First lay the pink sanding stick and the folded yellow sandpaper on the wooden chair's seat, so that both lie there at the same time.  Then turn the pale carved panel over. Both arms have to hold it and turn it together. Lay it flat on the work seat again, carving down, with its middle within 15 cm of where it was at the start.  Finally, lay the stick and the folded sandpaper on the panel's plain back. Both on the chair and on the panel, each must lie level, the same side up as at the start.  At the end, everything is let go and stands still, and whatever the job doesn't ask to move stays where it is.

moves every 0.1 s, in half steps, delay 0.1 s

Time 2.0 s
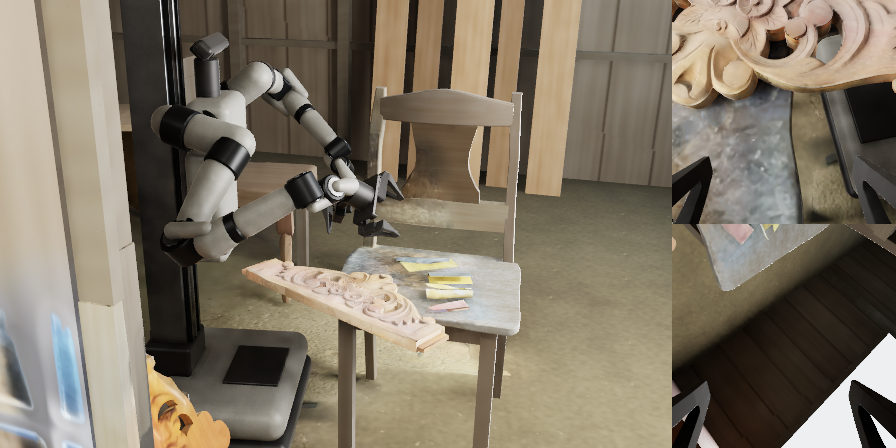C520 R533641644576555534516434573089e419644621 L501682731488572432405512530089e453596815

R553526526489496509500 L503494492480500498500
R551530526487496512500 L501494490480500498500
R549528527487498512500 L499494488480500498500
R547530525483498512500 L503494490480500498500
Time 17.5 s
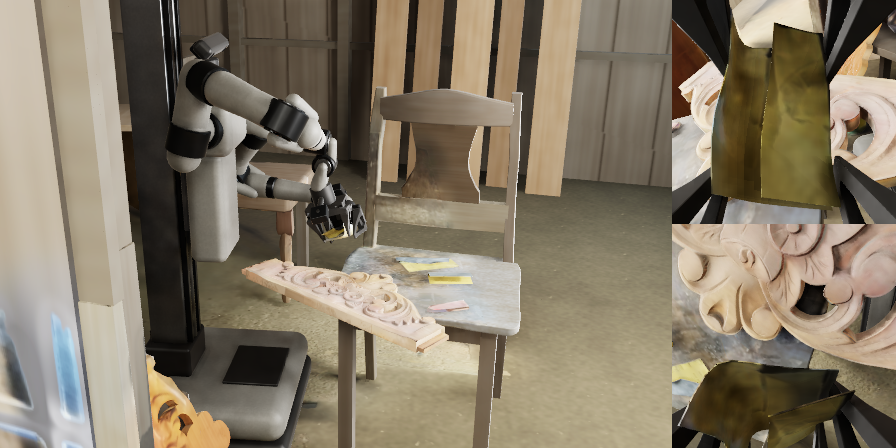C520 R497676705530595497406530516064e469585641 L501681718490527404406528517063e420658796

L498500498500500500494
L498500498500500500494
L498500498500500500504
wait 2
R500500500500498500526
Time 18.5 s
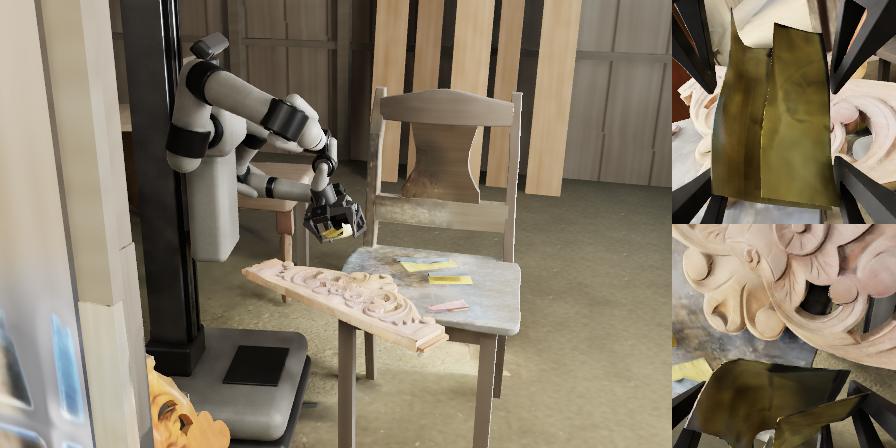C520 R498676705531595497406531516088e469585641 L500680717490526404406529518064e420658796

L502502504
hold
L503510530498496502500
L507518560498490502500
L504524570498488502500
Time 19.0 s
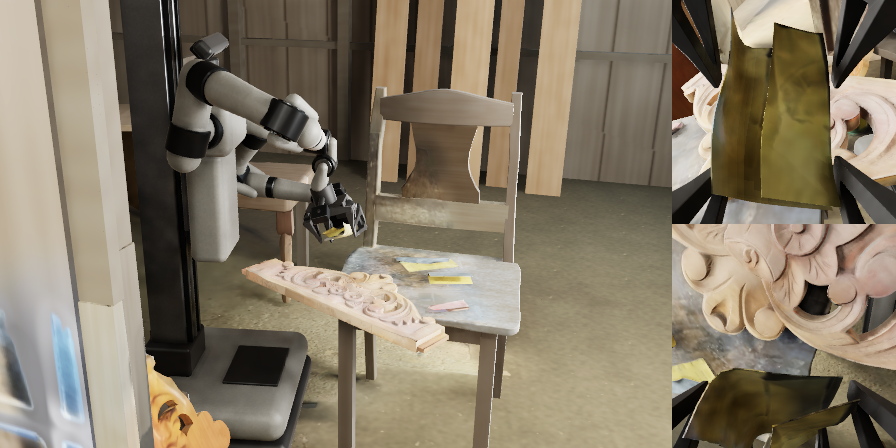C520 R497676705531595497406531516088e468585641 L502681723494526404405529514064e418658796

R499488492504508502500 L485528560499488506500
R498476484508516503500e477476478 L477530561499486510500
R505470477512520501500e471472471 L473532561497486510500
R515478488514520498495 L479532561499486510500
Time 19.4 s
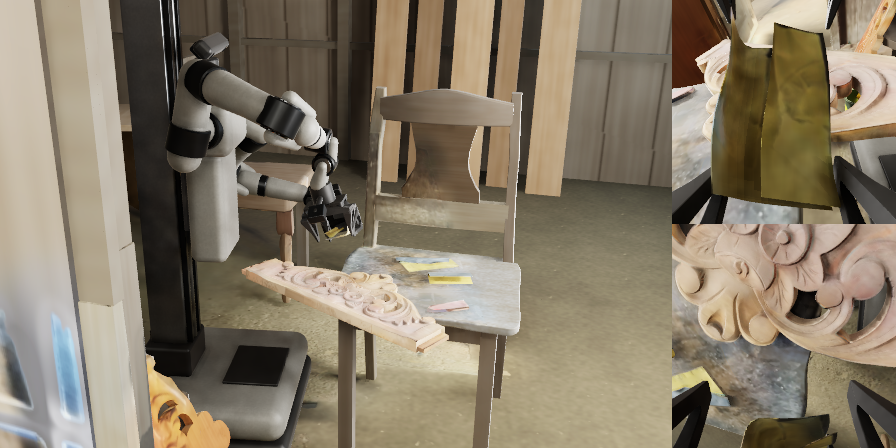C520 R496673702527596498407527525088e466583639 L499687735502525403403524504064e412656798

R516494496516522502495 L483530564501484510500
R516502500514520502500 L487524564501484508500
R514504500514520502500 L489524564501482508500
R518506498516522502500 L494524567501482508500
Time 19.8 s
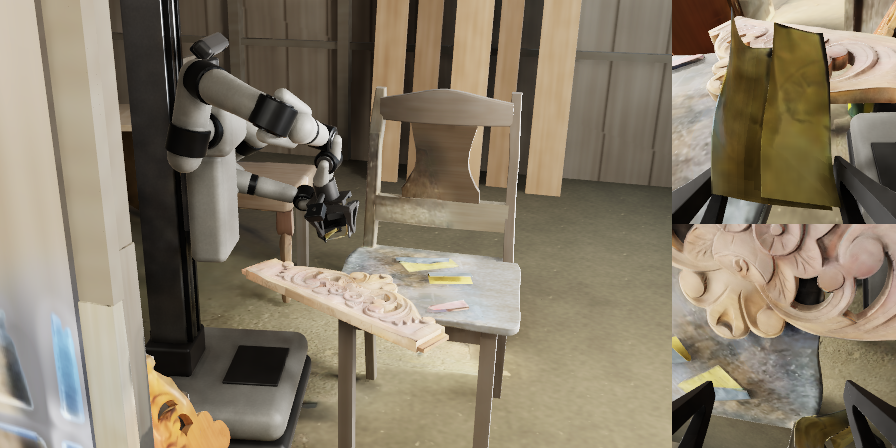C520 R498672702525597505411522539083e463582635 L497692748512527404402518493064e405655798

R520506498516522502500 L498524571503480508500
R520508496514522502494 L500522570503480508500
R520508500514522502494 L500520570503478508500
R520508500514522502500e492526481 L502520568501478506500
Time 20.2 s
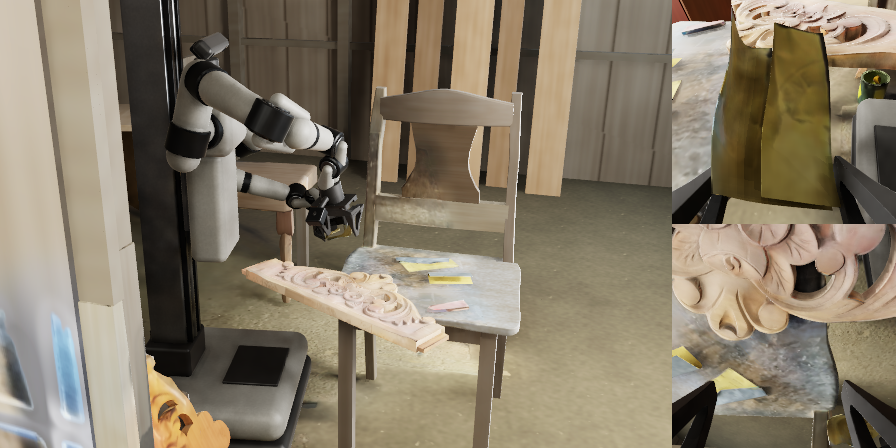C520 R501672703524596512417514554077e461584632 L497697763523531408403514481064e401654797

R520508498516522502500e490528479 L502518568501478506500
R518510496517524504500 L504516572501476508500
R516510496515522504500 L506512570501476506500
R522508498514522502494 L504514570501474506500e491514477
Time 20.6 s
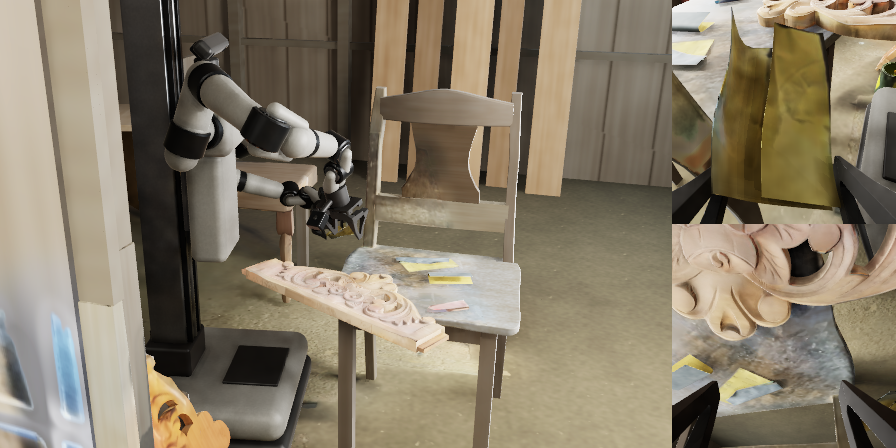C520 R505673703524595519425506566077e459588629 L498700776535534413406511467064e399654796

R520508498514522502494 L504514574501474508500e491518471
R520510496514522502500 L502514572501474506500
R524510495517526504500 L504510570498474504500
R528512495519532506500 L504508572498474504500
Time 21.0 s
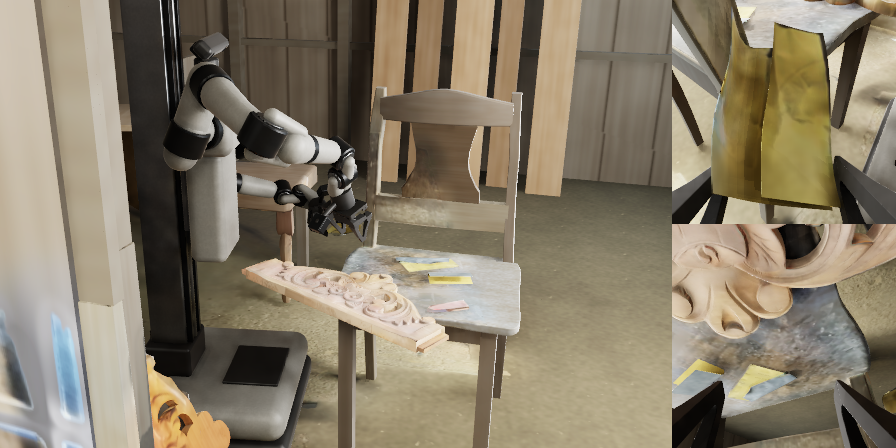C520 R508674704525593526436495577070e458591626 L498703790548537420413507451064e398656793

R532512494521534506494 L505508576498472504500
R530514495521534506494e486536481 L507504576500470504500e505518473
R529514493521534506493e486538481 L505502576498470504500e507522469
R527518493521534506500 L502504572498470502500
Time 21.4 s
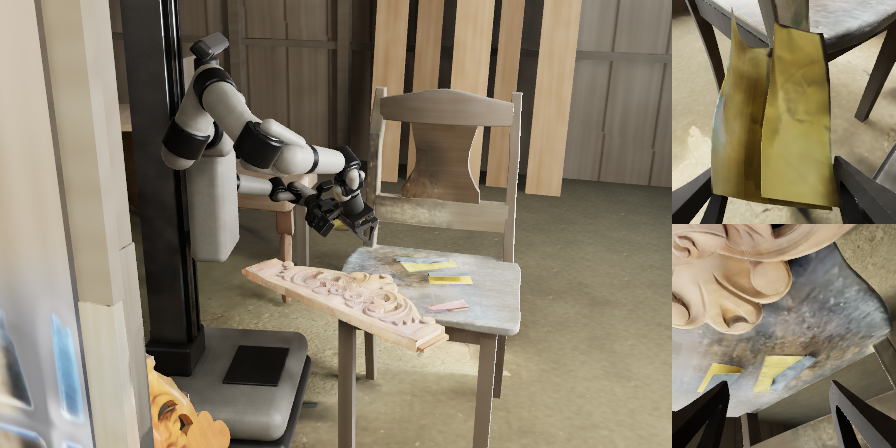C520 R515675704528590534456481588063e456595624 L499704806562538431424505435064e398657790

R525518491521534506495 L498506571498472504500
R531514488519534506500 L496504575498470504500
R531514488519534508495 L496500575498470502500e515516476
R531516488521534508500 L494502573498470500500e519520472
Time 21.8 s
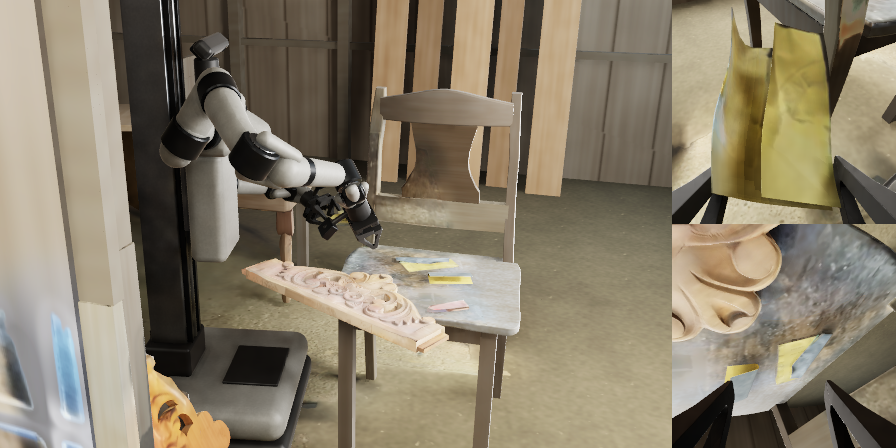C520 R520677704533585541477465591056e454600622 L499705821573541445438503421064e399659788

R529516489519534506500 L492502569496470500500
R527516489519534508500 L488502570496470502500
R529514489521534508495e487540491 L486500574498468502500
R530516484519534508495e487542493 L486500570498470502500e517510486
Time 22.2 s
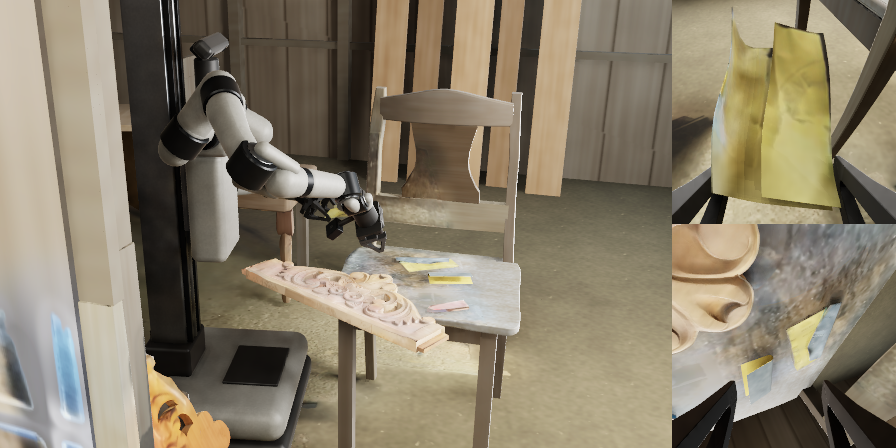C520 R527678702539580545500451587052e452605621 L496705834582541460455502411063e402661785

R523522485519534510500 L484502568498470500500e520512484
R521520490519532510500 L482500569498470500500
R525514489519532508500 L479502567496470502500
R530512484519534506500 L476500569498470502500
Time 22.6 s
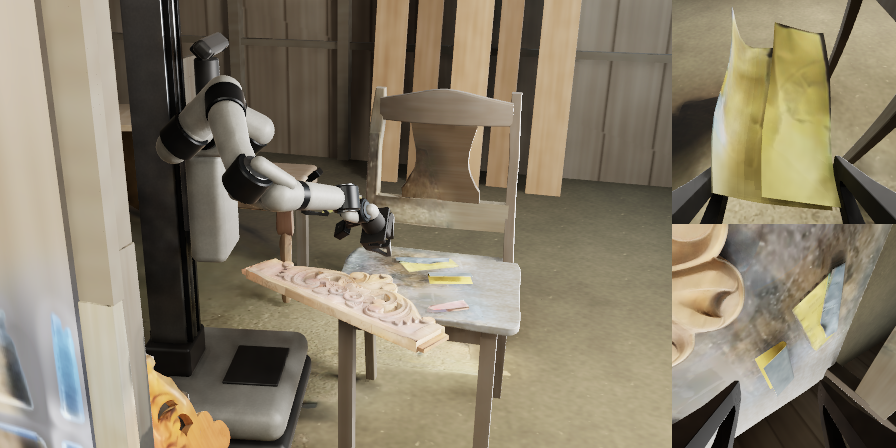C520 R532680700545576546522440577049e450611620 L493705848588542476474501403063e404662784

R525514487519530508500 L473500567498468500500
R521516488517528508500 L467502568498468500500
R517510492515522504500 L472502555498474500500
R518508496517524504500e490534503 L470502556496474502500e517506494
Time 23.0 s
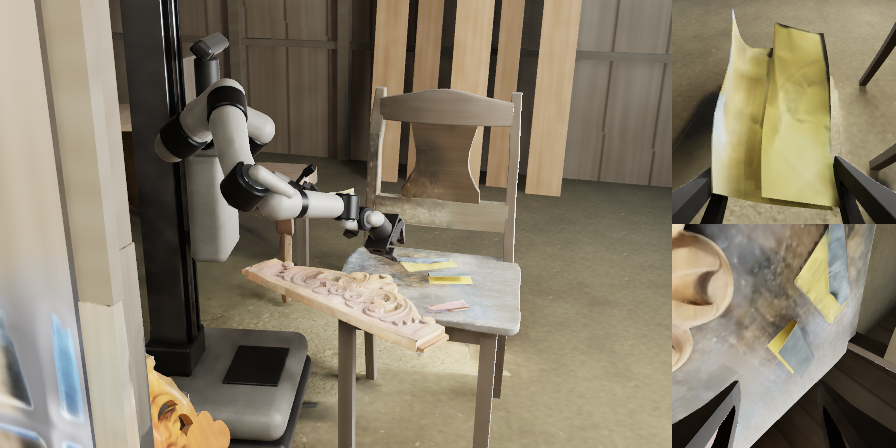C520 R537682697550574545539434564049e449616620 L487705861590543494493500400063e406662784

R523510491519528506500e490538503 L469500562496470502500e519506494
R523514489521532510500 L463500565498466500500
R517514494521530510500 L461502561498468500500
R523510487521532508500 L454504559496468502500
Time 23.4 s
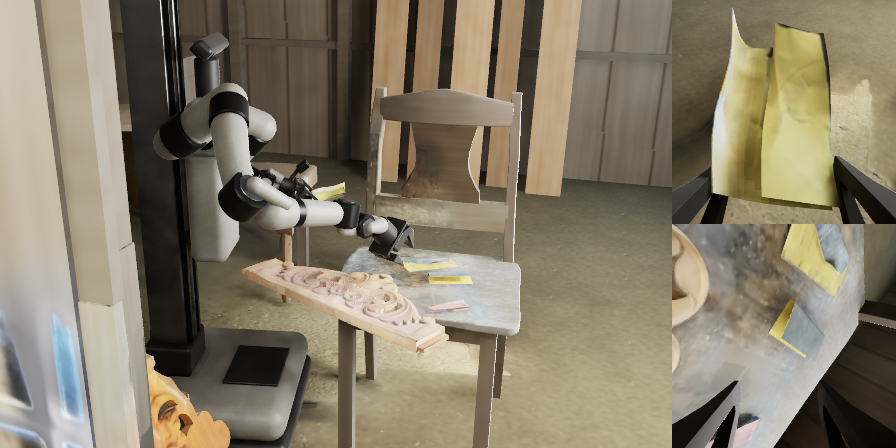C520 R542684694556571543555430545049e448622621 L481705874589544512514499401063e408663783

R523510487521532508500 L454502559496468502500
R521510488521532508500 L456500557498470502500
R519510488521532508500 L454500556498468502500
R519510486521532508500 L452500552498468502500
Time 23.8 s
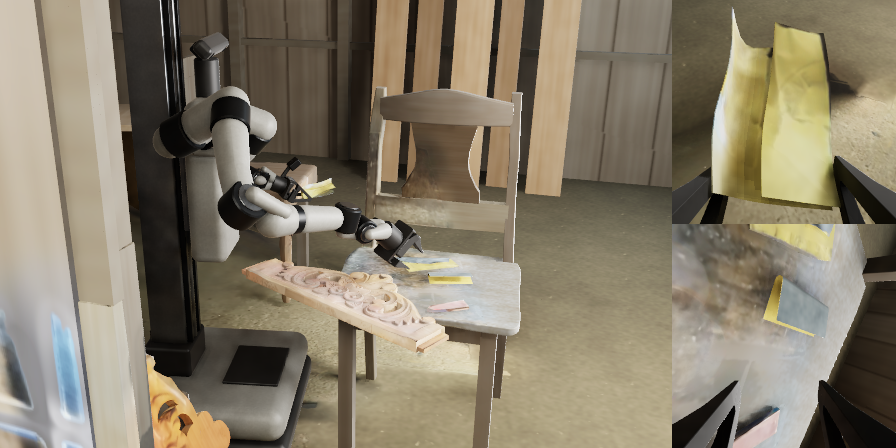C520 R547686691561569539567428521049e447627623 L471705885583546531536499407063e410663784

R519510488521530508500 L453498550498470502500
R519508488521530508500e490542515 L449502550496470502500
R516510484519532508500e490542517 L443502551496468502500
R511514487519530510500 L445496550498466502500
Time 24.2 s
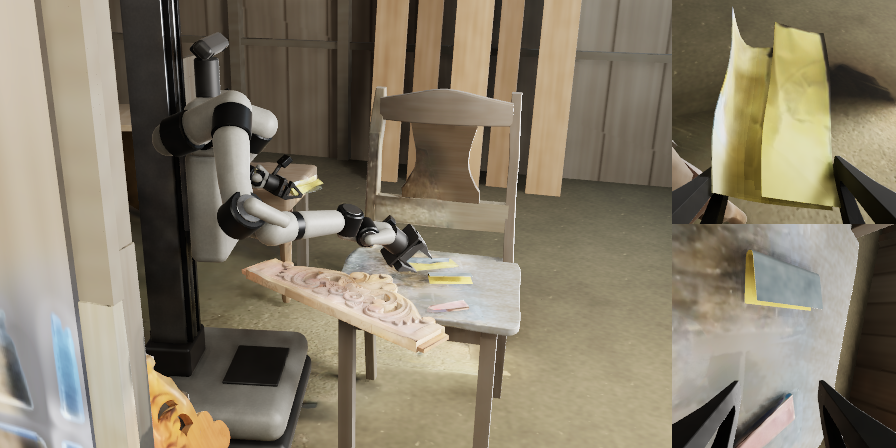C520 R552686686567567534572430496049e446633625 L461705896574548547555498416063e412662785

R509512489521528510500 L449494546498468502500
R514506484521530508500 L446496542498468502500
R514504480519532510500 L440496543498468504500
R510508485521532510500 L440496541496466504500
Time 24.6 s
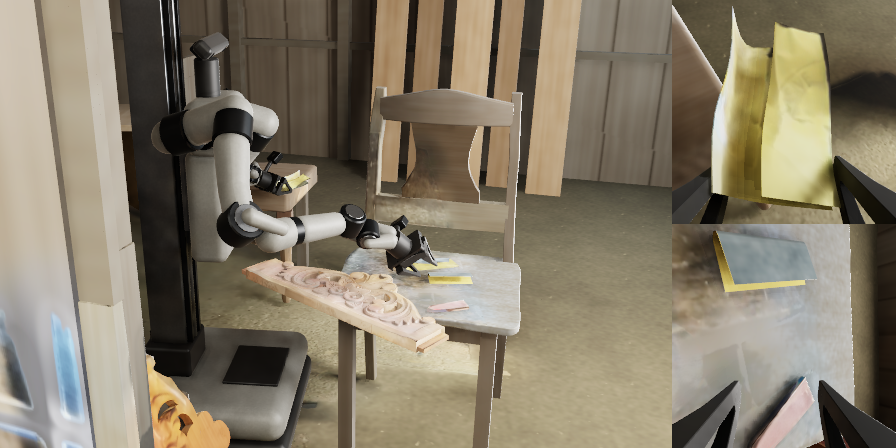C520 R554689683567568529574439472049e445639628 L450704905560550562572499431063e415661787

R510506483521532510500 L440494539496466502500
R508510481521530510500 L440492537496466502500
R506508481519528510500 L439494533496466502500
R503506490513520507500 L462494520498478500500
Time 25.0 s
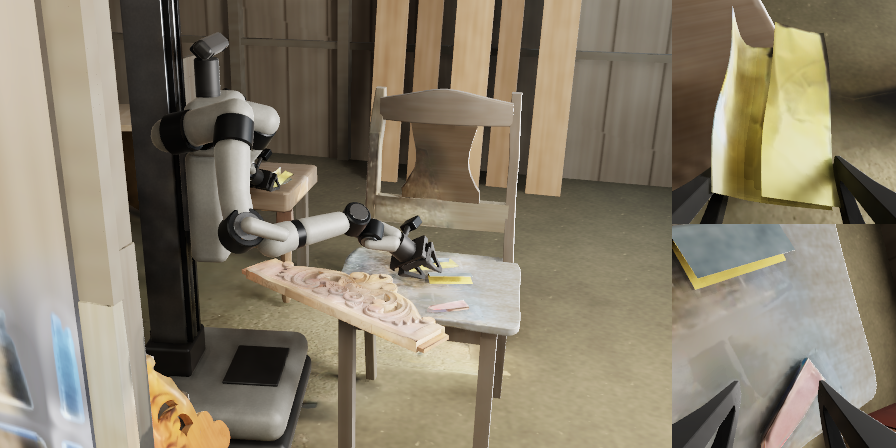C520 R556690678568569524569449449049e445643632 L437703912542553574587500451063e418659790

R501504492511516505500e494524519 L470494516498482500500
R501504490513518505500 L464496516496478500500
R499508488511518507500 L462496516498478502500
R496510496509512507500 L475496511498484500500
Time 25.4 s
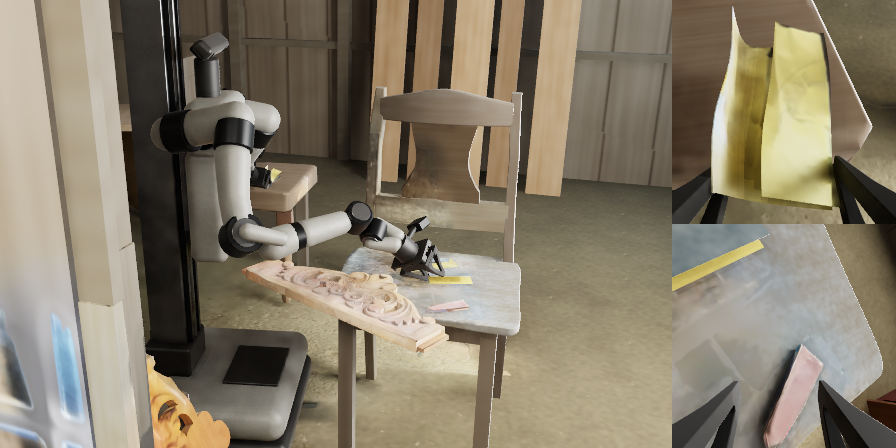C520 R557690676568570521564456437049e445647635 L430702916531555578593501463063e420658792

R499504494509510505500 L481502512498488500500
R501502488508512503500 L483504514498488500500
R499504490506510503500 L489502513498490500500
R497506494504508504500 L495498513498494500500
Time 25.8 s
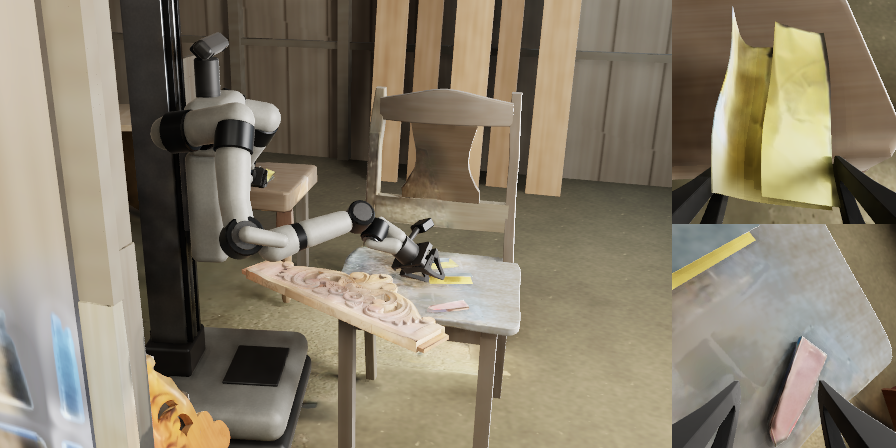C520 R557691675567571520562461431049e445649636 L427704917524557579595501470063e422656794

R499504494504508504500 L495498513500494500500
R499502492504508502500 L493502509500494500500
R499504492504508502500 L495504509500494500500
R497506492504508504500 L495502511500494500500
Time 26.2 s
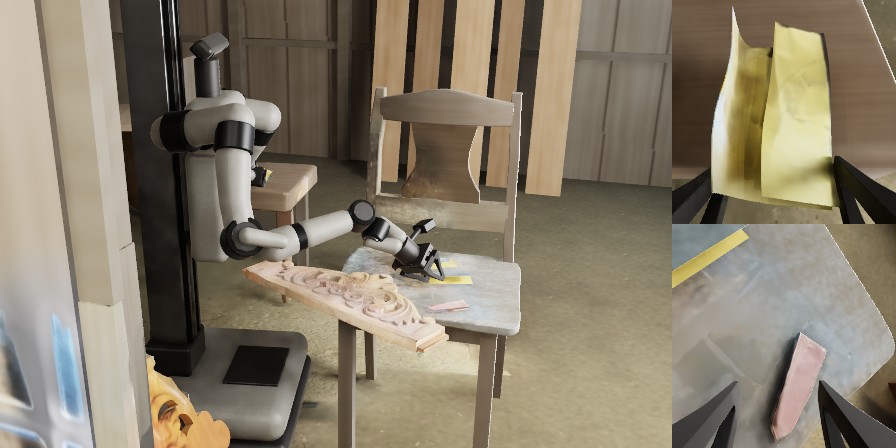C520 R557691674567572519559464428049e445650637 L424704919520557579597502474063e423654796

R500504496504506502500 L501498508
R500502496 L504498504
R498504498 L504500502
R498504498 L504502500
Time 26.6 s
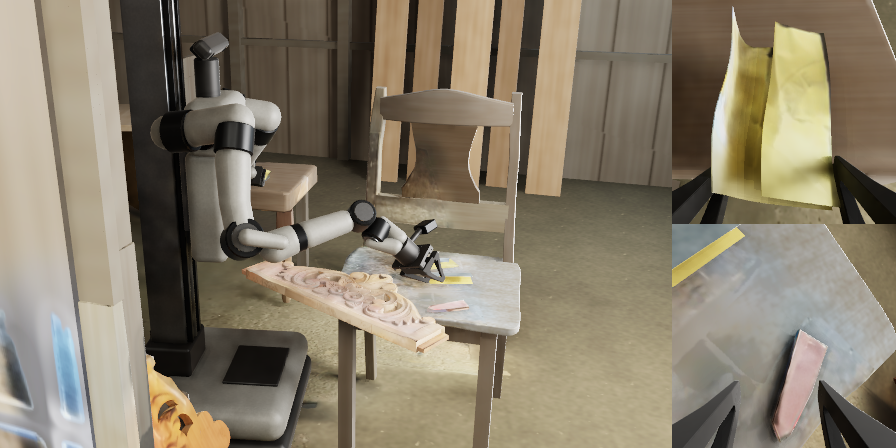C520 R557691673567572519558466426049e444650638 L424704920519557580597502475063e424653798

R498502498 L504500500
L506500499
L504502500
hold
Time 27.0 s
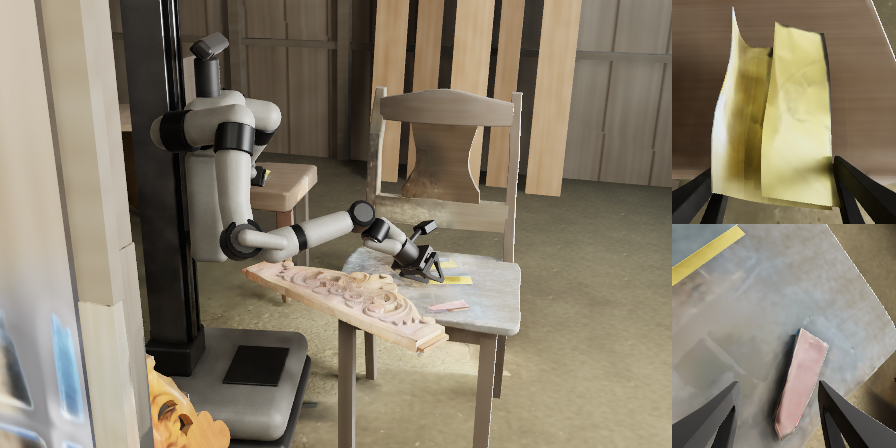C520 R557691673567572519558466426049e444651638 L424704920519557580597502475063e424653798

hold
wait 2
R501502488509512505500 L501506506
R499506476517526512500 L501512512
R497506472520530514500 L502514514
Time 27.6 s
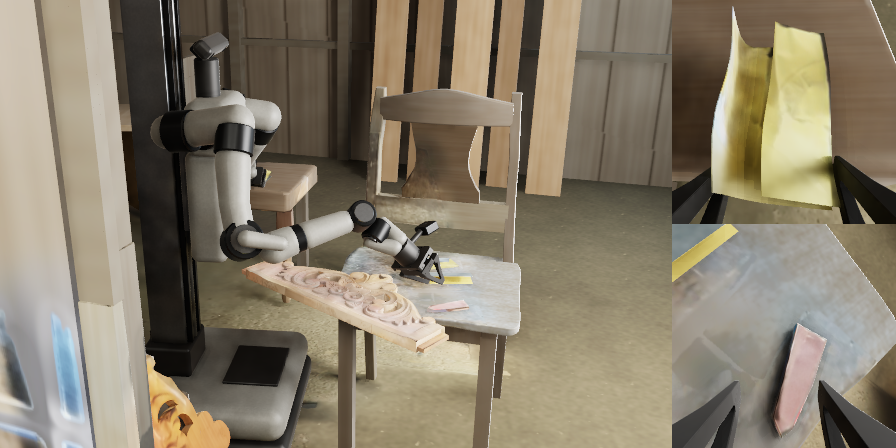C520 R557691670566573517551472419049e444652640 L425706921519558579597501476063e425652799

R496506478521528512500 L504506518500498500500
R494506479519524512500 L504506516
R494504483517520510500 L504506514
R495502489513516507500 L501506510
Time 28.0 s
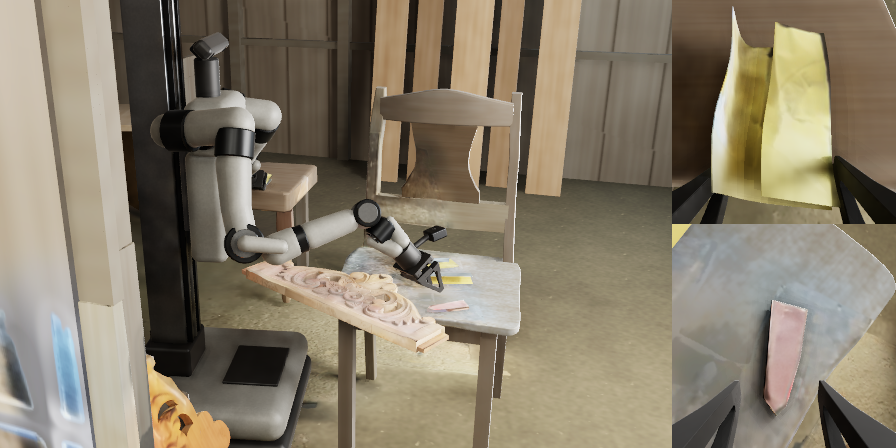C520 R556692665562577515538488408049e445656645 L425709923518558580597501476063e428648804

R495502489511514505500 L501502506
R493504495511510505500 L502498504
R495502492509508505500 L502498502
R495500492507508505500
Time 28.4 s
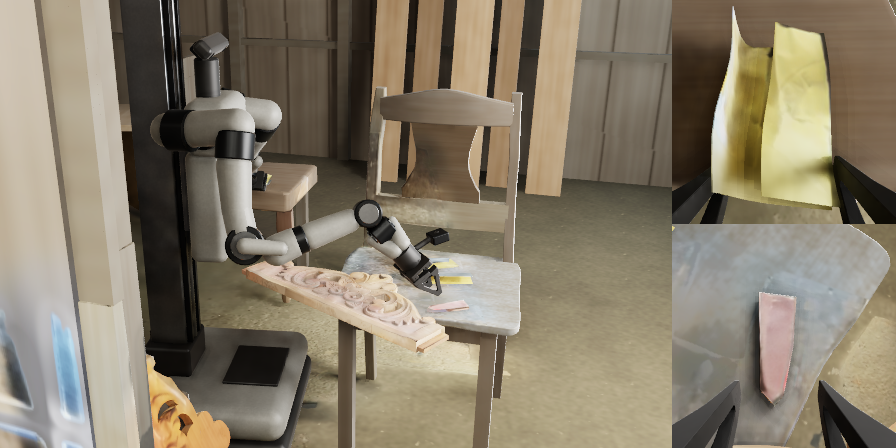C520 R555692662561578515530495405049e445657648 L425709924518558580597502477063e429646806

R497500492507508505500 L500502500
R497502494506508503500 L500502500
R498502496 L500502500500500498524
R498504500 L502500502500500500524
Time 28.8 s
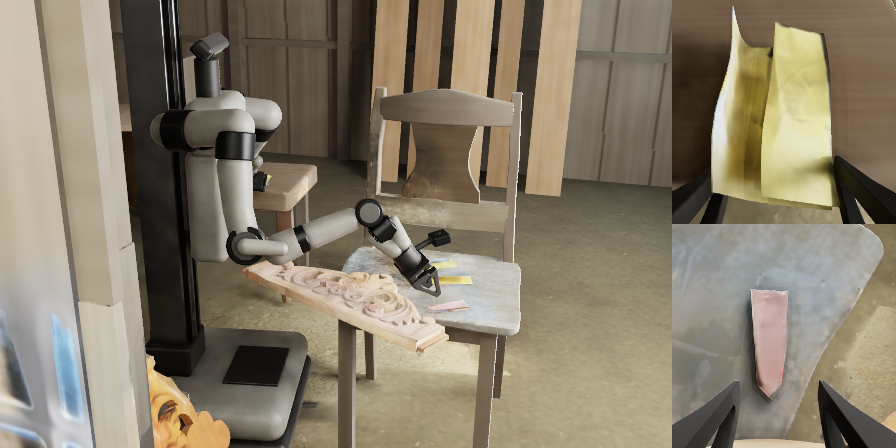C520 R554692661560579515525500403049e445658649 L425710924518558580597501477070e429646806

L502500502500500500516
hold
hold
hold
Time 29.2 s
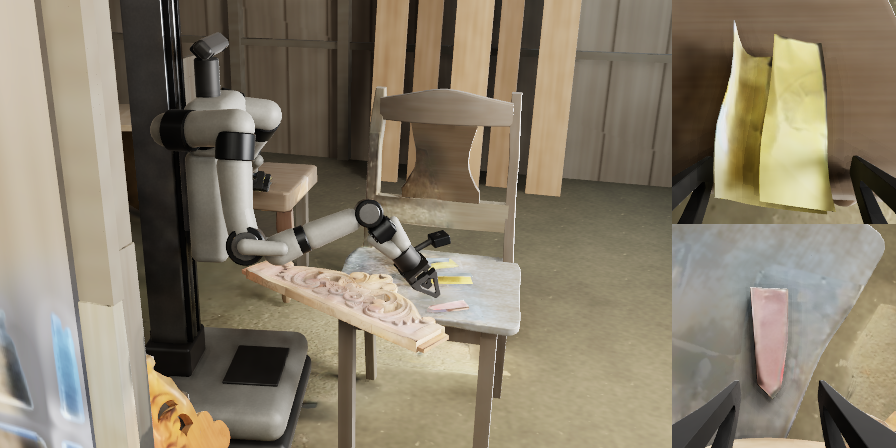C520 R554692661560579515525500403049e445658650 L425710924518558580597501477086e429645806

hold
hold
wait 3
R509516507 L497494492
R518532514 L496486486
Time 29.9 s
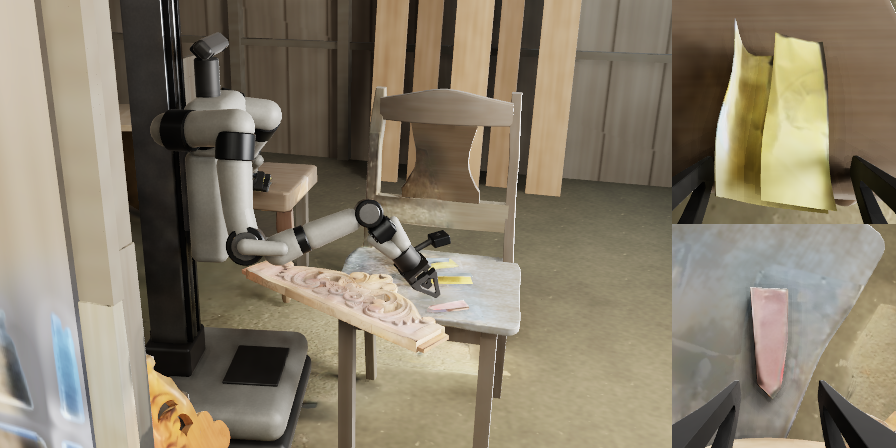C520 R555693661560579515525500403049e446658651 L425708924518557580597502477086e429647805

R520542516 L493486477
R518538514 L486498465
R515534508 L479498458
R511534505 L479492458
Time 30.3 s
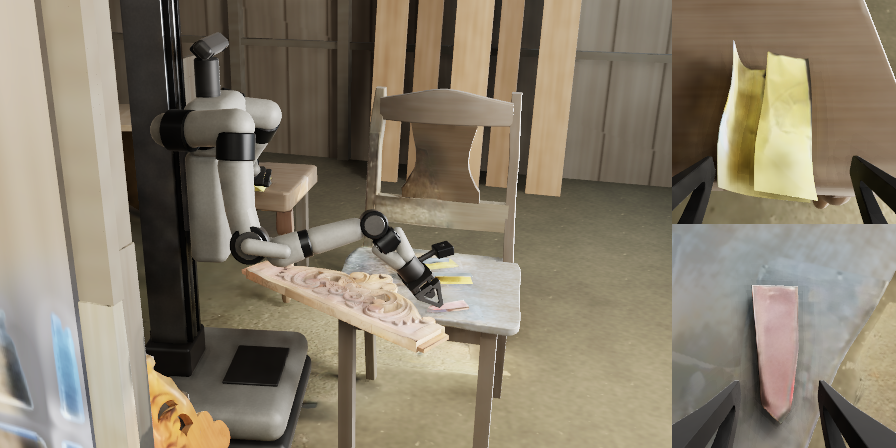C520 R557702664559579516524501403049e447659653 L426703920519556581597501476086e426654797

R506524503 L486484445498504500500
R502516502 L486480433498506500500
R502506502500500498494 L504494431498518498495
R500502500500500500494 L523508435498528496495
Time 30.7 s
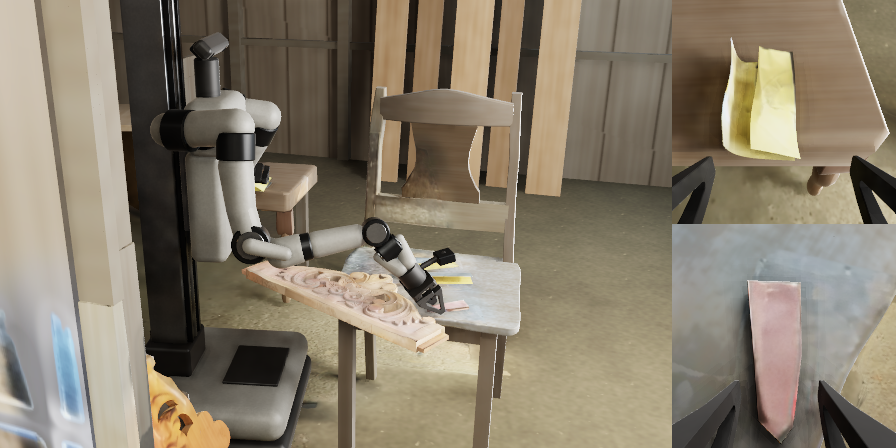C520 R558705664560578516524501403047e447659654 L428697910527554580595500468084e421661786

R500502500500500500488 L534514442496532498494
R500502500500500500488 L546518446494532499500
R500502500500500500488 L553516450494532497495
R500502498498500500488 L549516450496530496500
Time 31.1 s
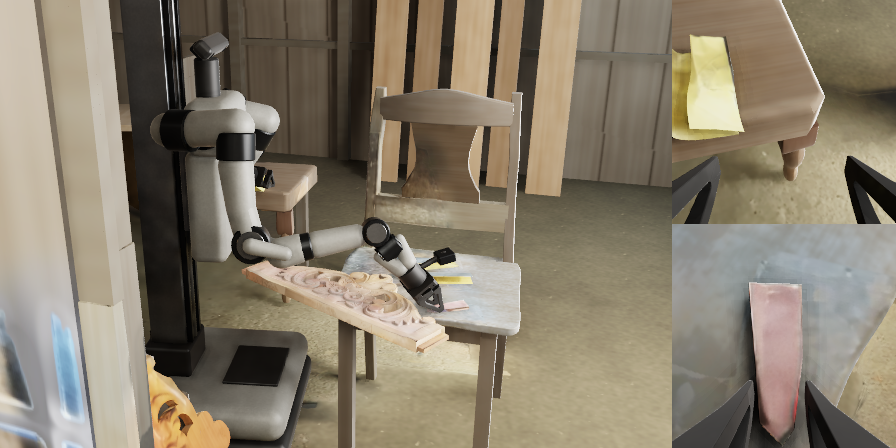C520 R559705664560578516524501403029e448659654 L438699900545555570585497447077e415664778

R500502498498500500488 L547516448496530496495
R500502498500500500488 L547514448496530496500
R500490500500500500494 L547508450496528496495
R502476500500500500494 L545508451498528496500
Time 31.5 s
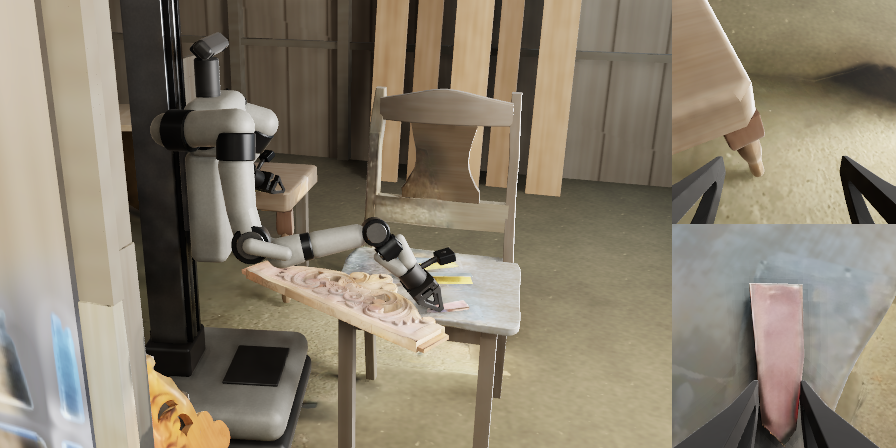C520 R559705664560578516524501403026e448659654 L448702890560556557572493431071e411666775

R502462500500500500494 L546510446498528496495
R504452502500500500504 L544510443496528496500
R508448501 L537508452496524498500
R498452502 L535506454496524498500
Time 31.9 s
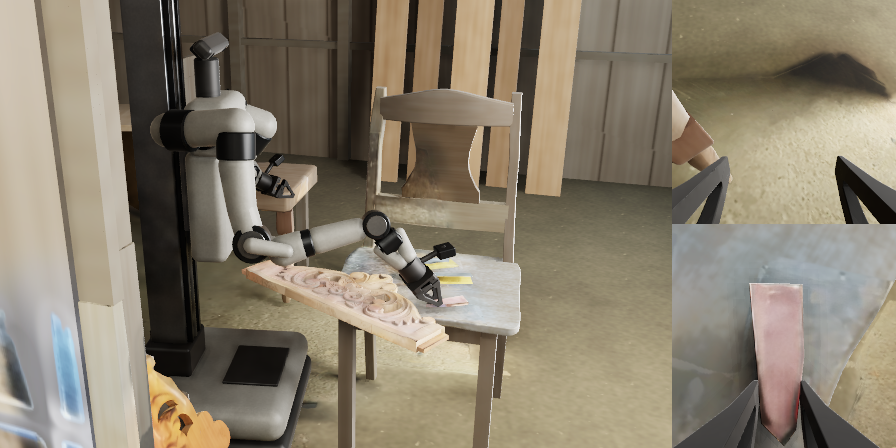C520 R558698664559579515524500403026e448658654 L458703880572555543557489418067e408666772

R484458502 L539506449496526496500
R478458502500494498500 L544504443498528496494
R476460505500488500500 L542506441496526496494
R477474507498486502500 L539504437496526496493
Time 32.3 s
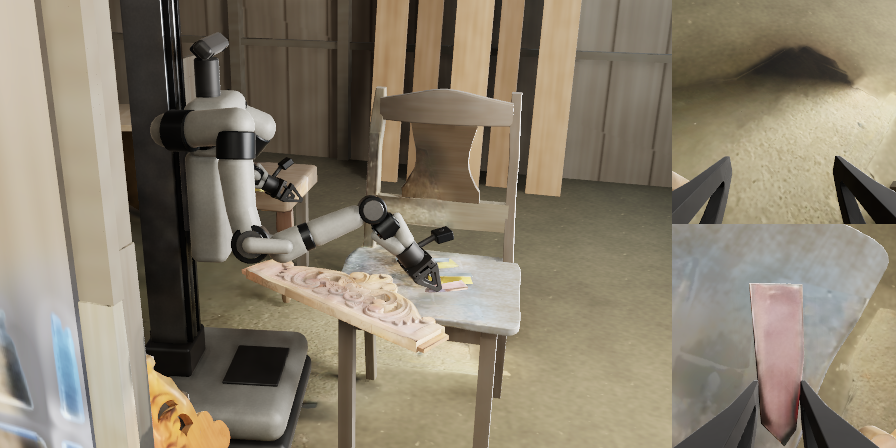C520 R555690663560579515526499403026e447657651 L468704869580554527540486409061e405666771

R483478514496482500500 L537504437496528496500
R488478517496482500500 L535504440496526496500
R490478515496482500500 L533504440496524496500
R488480517496482502500 L537500437497526494500e502504486
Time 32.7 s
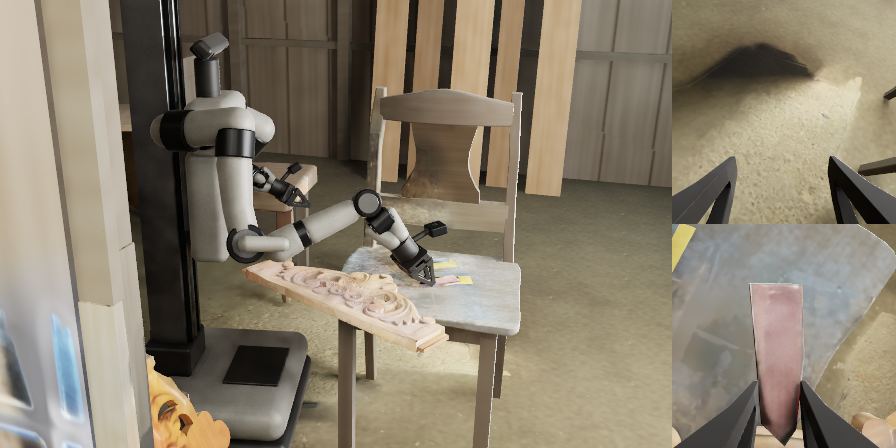C520 R552687665557580518536495407026e446655645 L476704857585552510522482404057e403667769

R488484517498484502500 L531502440496524496500e506506485
R488484517496482502500 L528504443496522496500
R484484520494476503500 L533500438498526496500
R483482524494474503500 L531502434498526496500
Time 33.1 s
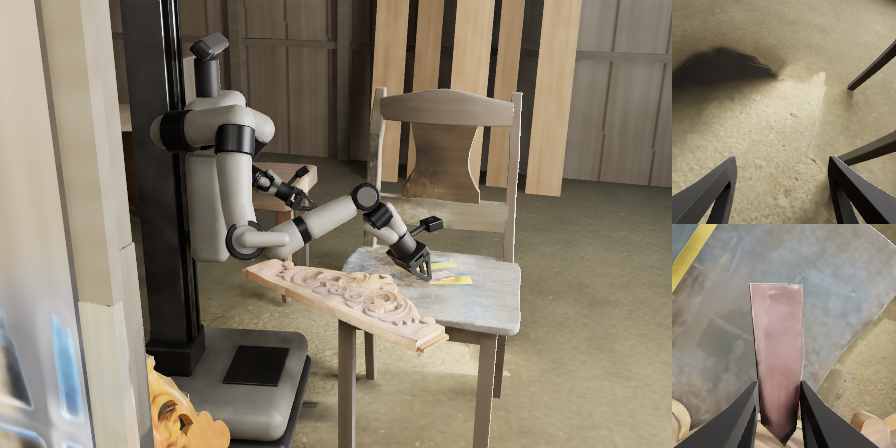C520 R549686668552582522547493412026e446651639 L484705845587549493504479402057e403667767

R484480520494476503500 L525502435496524496500
R482480522494474503500 L525500433496526496500e504504485
R480482522494474503500e508452461 L524500431496526496500e508506483
R480482520494476505500e510450463 L525502433496524496500
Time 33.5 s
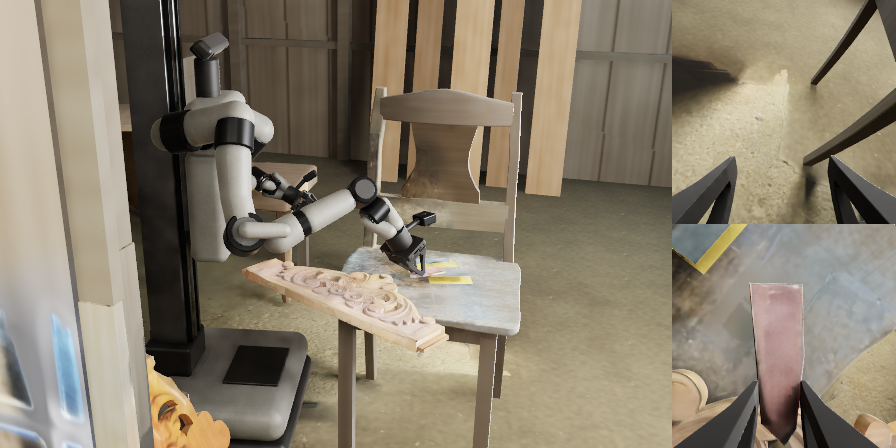C520 R545684672546585527561491422026e447644633 L489705831585546475486475404057e402667766

R482482516492478505500 L526498431497526494500
R483480512492480503500 L520498429498526496500
R480484516496480502500 L516500428496524498500
R481486514496482502500 L514500432496524498500
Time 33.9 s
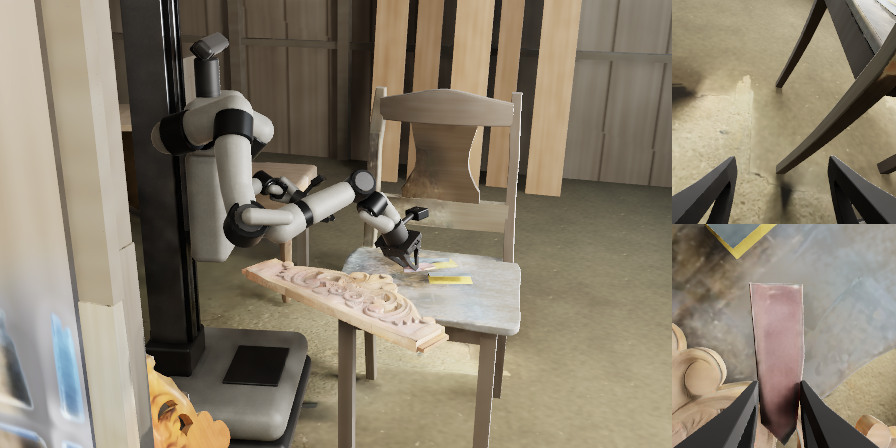C520 R541682675540587527571489431026e448636627 L495704817581542459468473409057e402668764

R481488514496482504500 L512500432498524496500
R480484516496482504500 L510500430498524496500
R481482512496484502500 L508498433498524496500
R481484512496482502500 L506496433498524496500
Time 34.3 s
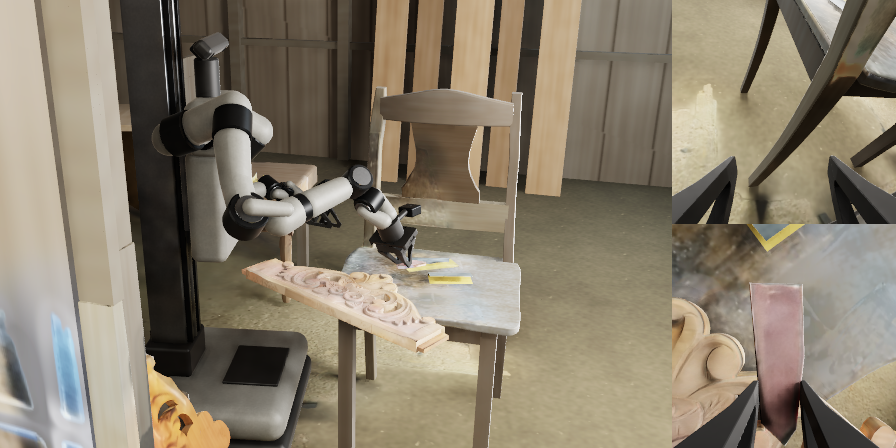C520 R537681677534589529579490439026e449631624 L498704802575537444452472417057e401668764

R477486513494482505500 L506496429498526496500
R477484513494484505500 L504498429498524496500
R475480513494482505500 L502496431498524496500
R467482514495478507500 L500494432498524496500e482492516
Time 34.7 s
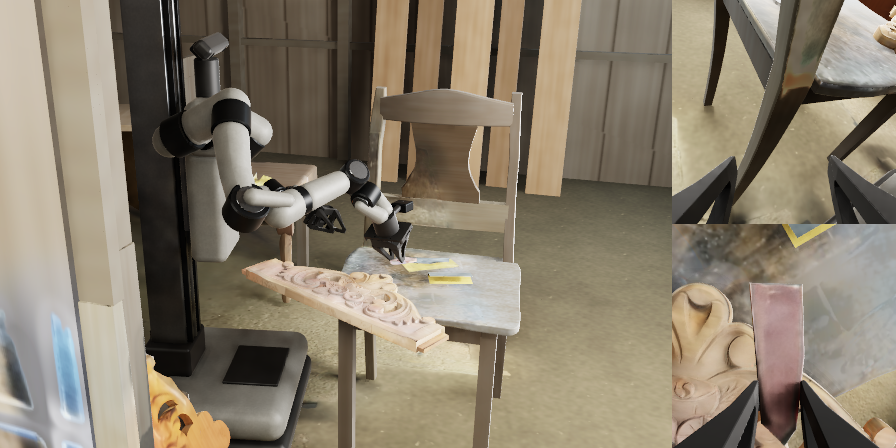C520 R532680679527592529585491448026e449625622 L500703788565532431438472427057e399668764

R469482514495478507500 L500492428498524496500e480492520
R473482509494482505500 L498490430497524494500
R477484509496484502500 L499492434497522494500
R473484511496484504500 L497488434497522494500
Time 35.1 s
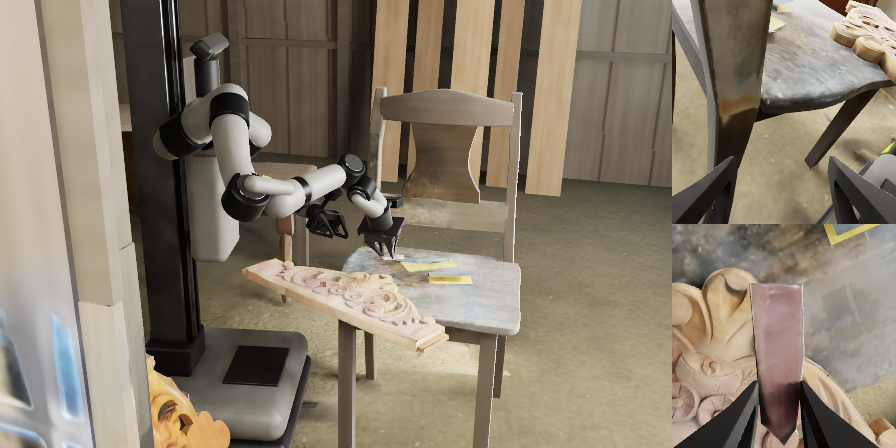C520 R527678681520594529591492460026e449619620 L501701774554528421425473439057e397667767

R471486511495482507500 L494486430497524494500e489492523
R471484511494482505500 L492488430497524494500e487490532
R473482509496484502500 L492488432497522494500
R473484509496484504500 L494484430497522492500
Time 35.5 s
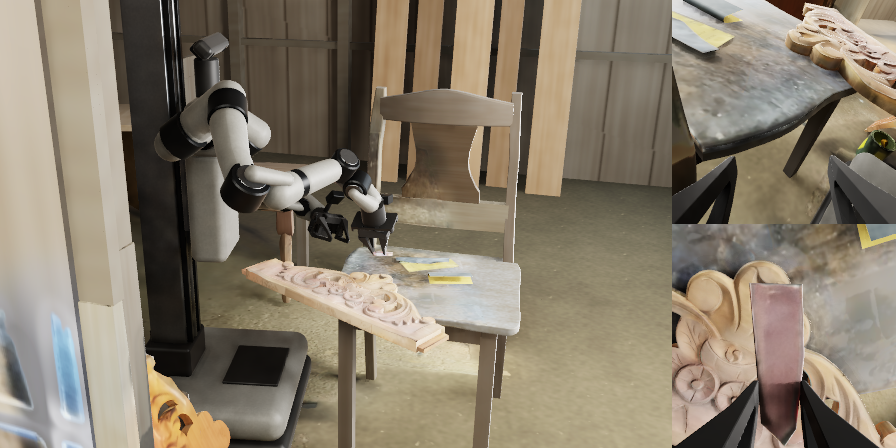C520 R521676683514595527595494470026e449614619 L500699759541523412415475454057e396666770

R471486509496484504500 L496480430497524490500
R471484511496484504500 L501478434499524490500e508492537
R469484512496484504500 L505474433499524488500e515490547
R471486509496484504500 L509470437499522488500
